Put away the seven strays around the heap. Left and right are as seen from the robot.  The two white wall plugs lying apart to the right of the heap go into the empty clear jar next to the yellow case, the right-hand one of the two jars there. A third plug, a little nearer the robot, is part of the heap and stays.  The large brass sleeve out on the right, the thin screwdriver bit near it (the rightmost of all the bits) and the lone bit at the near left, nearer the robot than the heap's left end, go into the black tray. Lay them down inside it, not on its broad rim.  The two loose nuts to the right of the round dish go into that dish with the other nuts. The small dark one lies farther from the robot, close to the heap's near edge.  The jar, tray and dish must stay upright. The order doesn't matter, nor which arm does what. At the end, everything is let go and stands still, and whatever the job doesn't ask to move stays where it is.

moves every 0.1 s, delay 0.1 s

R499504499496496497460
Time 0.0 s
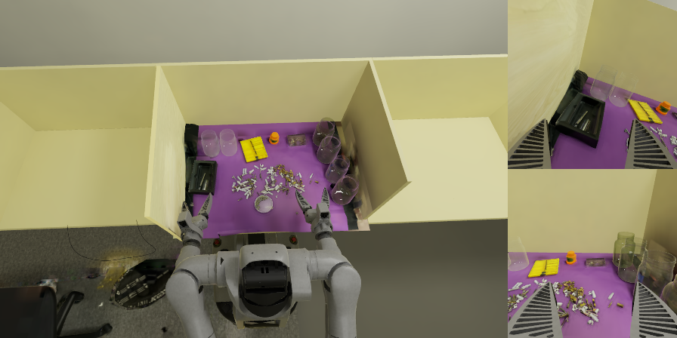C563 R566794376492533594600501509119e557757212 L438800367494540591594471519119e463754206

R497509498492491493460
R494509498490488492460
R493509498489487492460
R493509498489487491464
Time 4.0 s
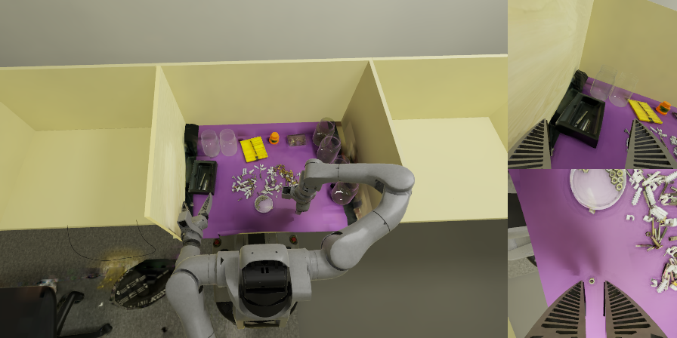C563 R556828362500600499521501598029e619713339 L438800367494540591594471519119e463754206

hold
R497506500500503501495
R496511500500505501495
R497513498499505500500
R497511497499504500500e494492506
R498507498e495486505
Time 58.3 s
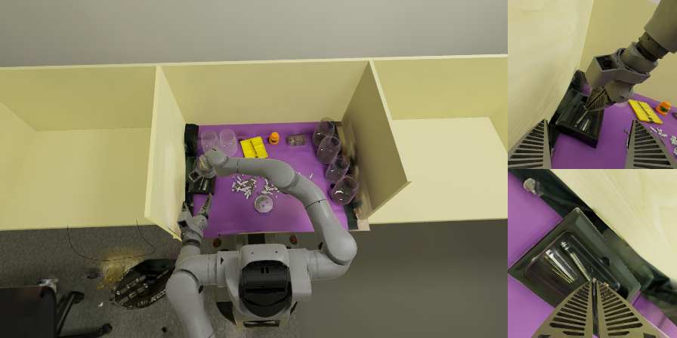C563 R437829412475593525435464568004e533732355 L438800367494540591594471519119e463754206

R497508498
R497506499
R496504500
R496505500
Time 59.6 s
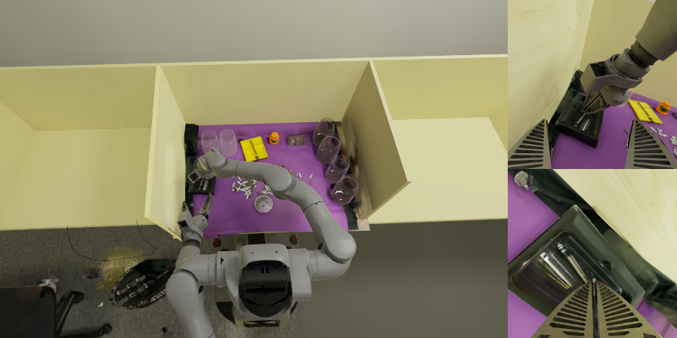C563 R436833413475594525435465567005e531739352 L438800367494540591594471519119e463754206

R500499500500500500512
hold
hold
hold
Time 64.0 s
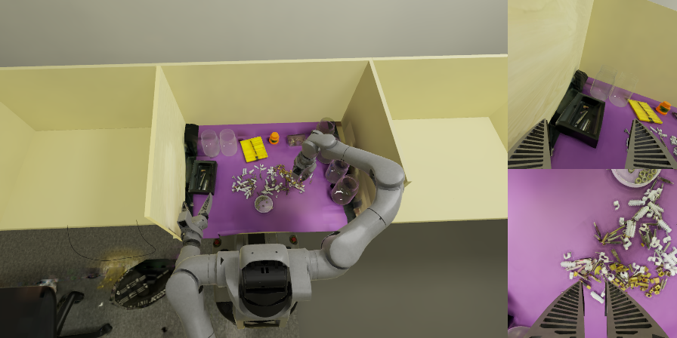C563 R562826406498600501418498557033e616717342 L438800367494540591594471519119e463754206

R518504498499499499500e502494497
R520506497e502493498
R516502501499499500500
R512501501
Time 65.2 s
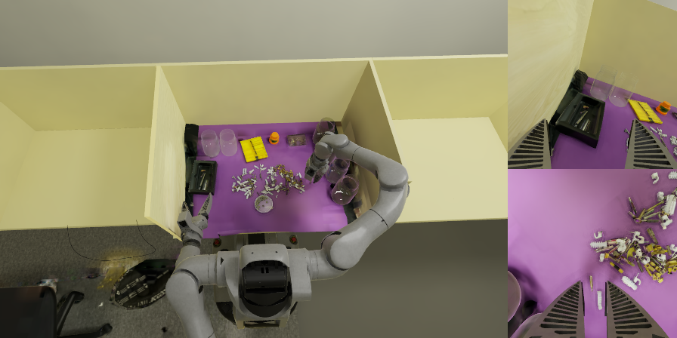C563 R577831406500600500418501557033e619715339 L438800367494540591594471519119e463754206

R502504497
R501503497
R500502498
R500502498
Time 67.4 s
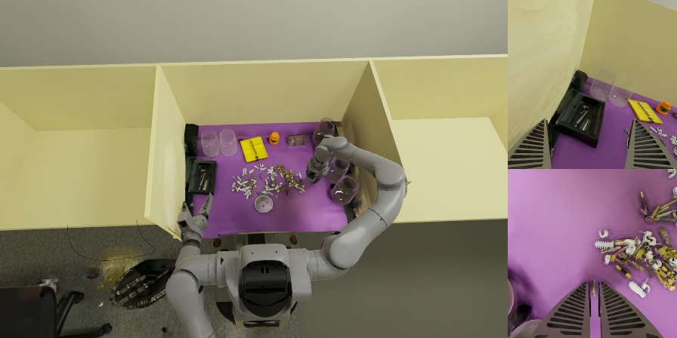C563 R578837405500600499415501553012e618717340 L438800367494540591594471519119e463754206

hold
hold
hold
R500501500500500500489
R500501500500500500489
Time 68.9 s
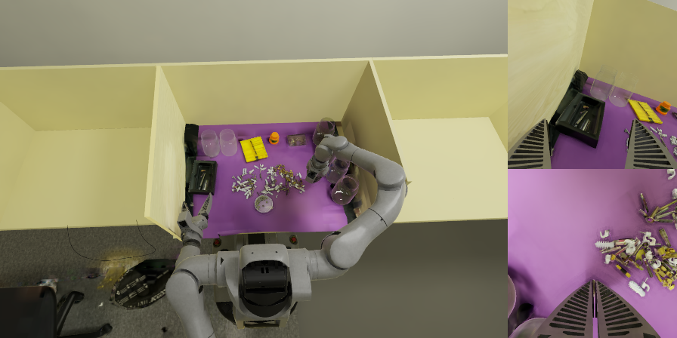C563 R578834405501600499415501553003e618716340 L438800367494540591594471519119e463754206

R473476504502500501497
R467486504503500502497
R465492503502501502497
R463495504502501502497
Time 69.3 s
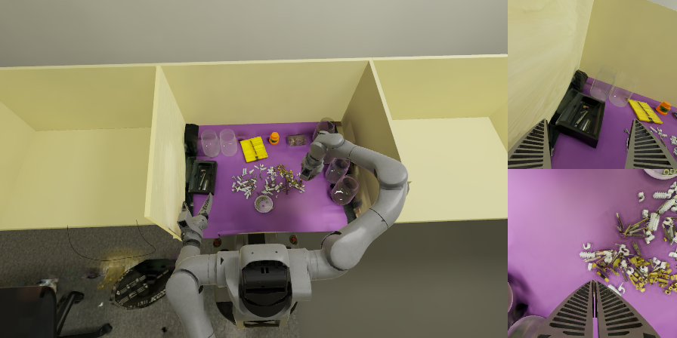C563 R568827405499600501415499553003e617713341 L438800367494540591594471519119e463754206

R463497503
R463498501502500502497
R463498502502500502497
R463498502502501502497
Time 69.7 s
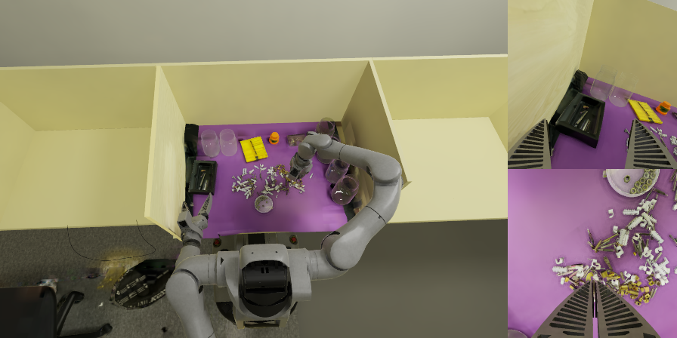C563 R554826405497600503415495553003e613712345 L438800367494540591594471519119e463754206

R463499502502501502497
R463499501502500502497
R463498501
R463498500501500502497
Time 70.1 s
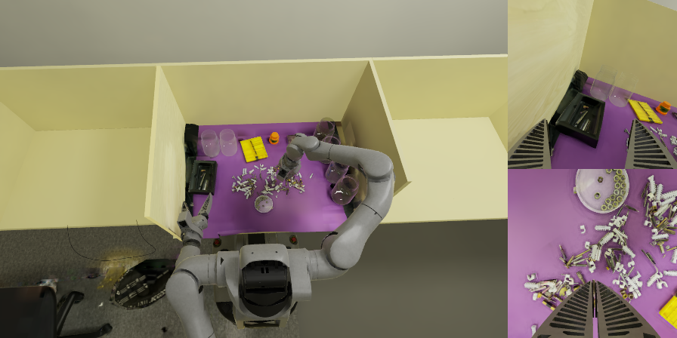C563 R539826406494600506416492553003e607711350 L438800367494540591594471519119e463754206

R464499501502501502497
R464499500502501502497
R463498500
R463498500501500502497
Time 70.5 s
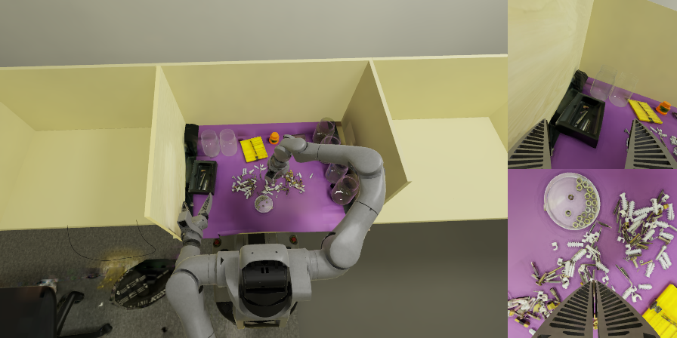C563 R525825406492599508416488553003e601712355 L438800367494540591594471519119e463754206

R464499502502501502497e483510510
R465499501502501502497e482511509
R467501500
R466499501501501501497
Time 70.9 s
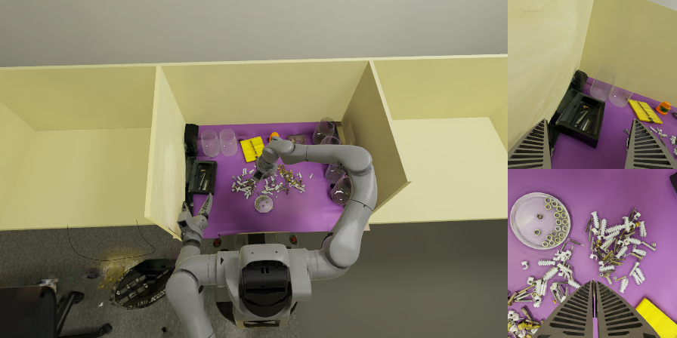C563 R510825406489599511416485553003e593715359 L438800367494540591594471519119e463754206

R465499500501501502497
R465499500502500502497
R464498501
R464498501501501502497
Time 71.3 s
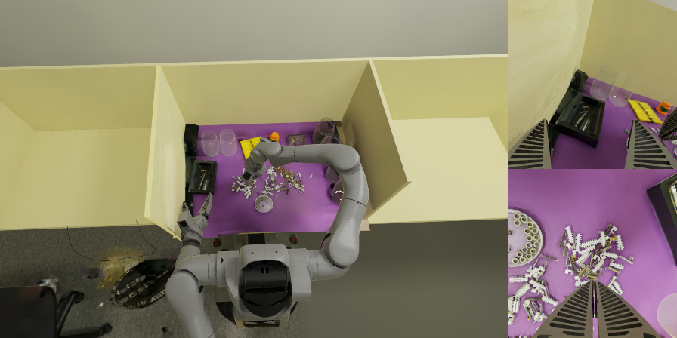C563 R496824406487598513417482552003e583717362 L438800367494540591594471519119e463754206

R464499500501501502497e477513505
R464499500502501502497e477514504
R466501499
R466499500501501501497
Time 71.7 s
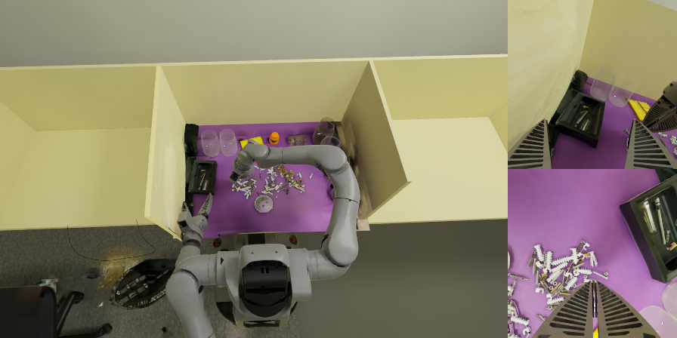C563 R482824406484597516418478552003e573721363 L438800367494540591594471519119e463754206

R465498501501500502497
R465499500501500502497
R464499500502501502497
R463498500
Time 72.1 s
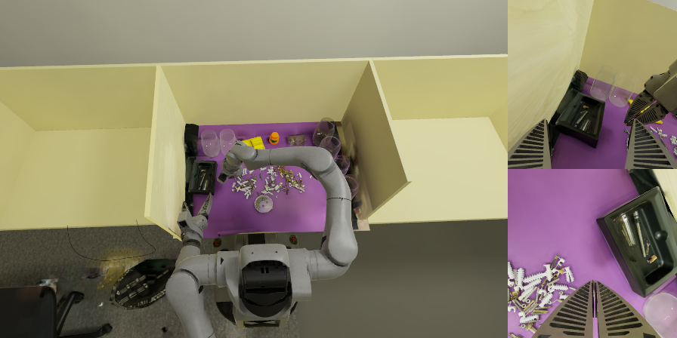C563 R468823406482597518418475552003e562724364 L438800367494540591594471519119e463754206

R463497500501501502497
R464498499501500502497
R465499499502500502497
R464499500
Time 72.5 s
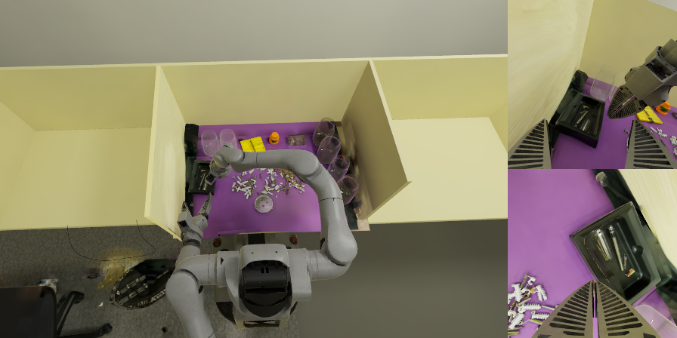C563 R454823406479596520419472551003e551727362 L438800367494540591594471519119e463754206

R464499501501501502497e469515490
R477500498e481512493
R485509496
R485512501500500500497
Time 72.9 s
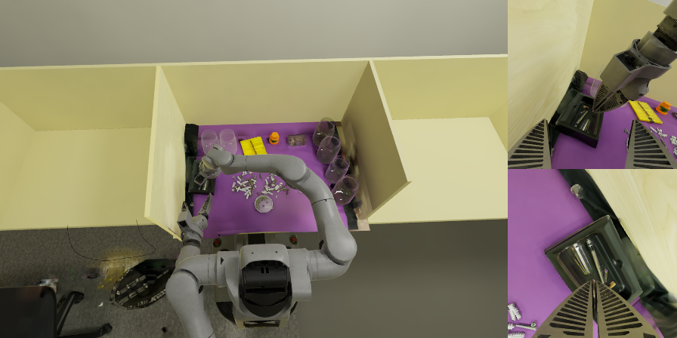C563 R442823407477595522420469552003e541731358 L438800367494540591594471519119e463754206

R485513500
R490509499
R493508500
R495509501
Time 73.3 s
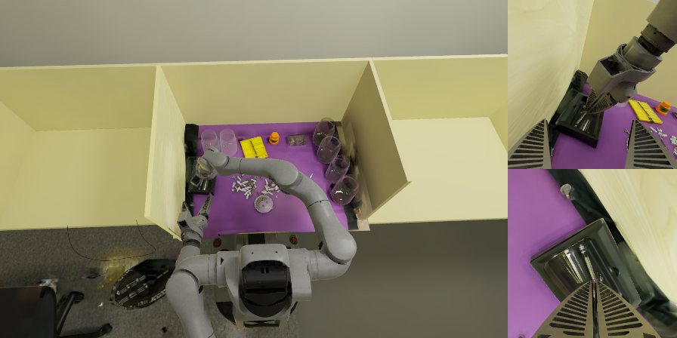C563 R438827407477595522420469552003e535735355 L438800367494540591594471519119e463754206

R496509501
R497507501e498510496
R498506500e499510497
R498506497
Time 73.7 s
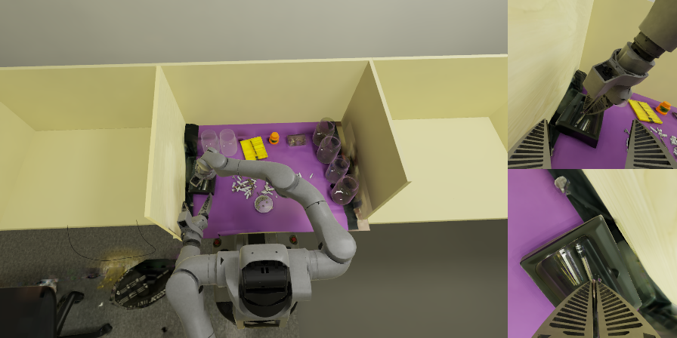C563 R437830409477595523420469551003e533738353 L438800367494540591594471519119e463754206

R498506498
R497505500
R498503499
hold
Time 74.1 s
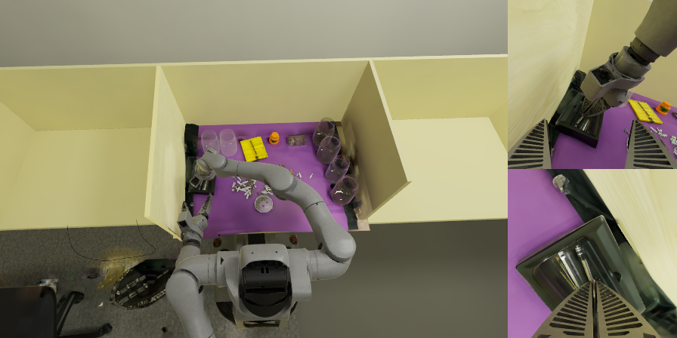C563 R436833408477595522420469551003e531740351 L438800367494540591594471519119e463754206

hold
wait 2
R500500500500500500515
R500500500500500500515
R500500500500500500512
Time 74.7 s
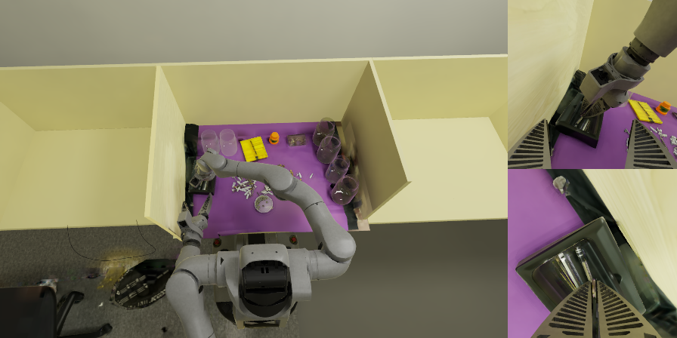C563 R436833408477595522420469551010e531740351 L438800367494540591594471519119e463754206

hold
hold
hold
hold
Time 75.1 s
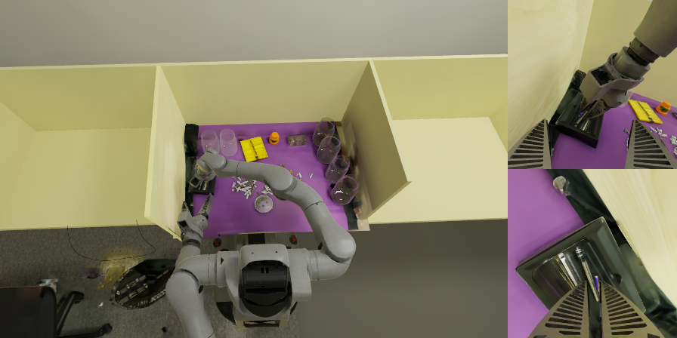C563 R436833408477595522420469551017e531740352 L438800367494540591594471519119e463754206

R504486497
R507472493
R519469496500501500517
R529476498499501499517
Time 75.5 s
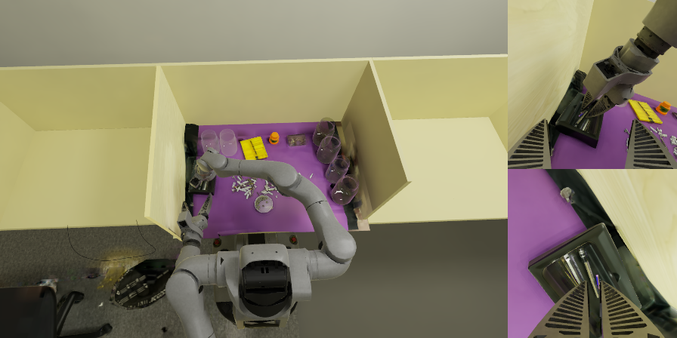C563 R438827406477595522419469550021e536736355 L438800367494540591594471519119e463754206

R536487502499501499509
R536494504499501499500
R538499504498501499500
R538500503498501498500
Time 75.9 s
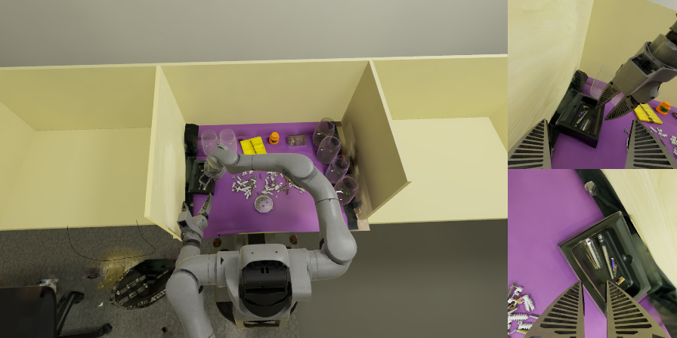C563 R451822406479596520419471551033e549731361 L438800367494540591594471519119e463754206

R538500502498501498500
R538501501498501498500
R539501501497501498500
R538500500497500498500
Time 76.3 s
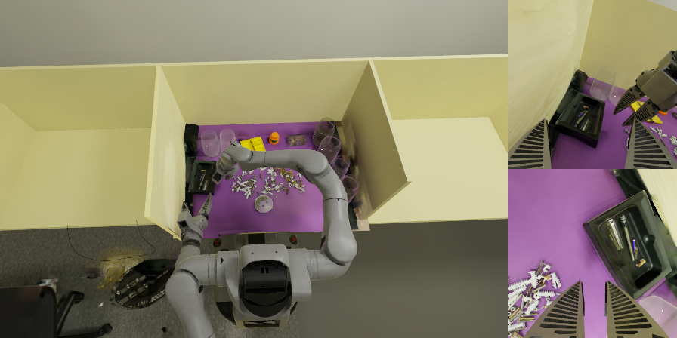C563 R465823407481597518419474552033e561729363 L438800367494540591594471519119e463754206

R537500500
R537501500498501498500
R537500501498501498500
R537500501498500498500
